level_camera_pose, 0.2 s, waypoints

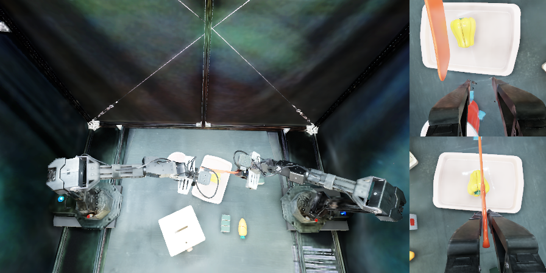R 158 977 289, -65 75 12, 21 2 98, 4. L -20 996 272, 40 91 9, -19 18 -96, 26. Camera 1121, 2 90 43, 100 -2 0
R540744322435575512521502598004 L495749318540591509481518404026

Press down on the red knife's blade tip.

R542750321437577512519500598000 L497748320540591510482519403026
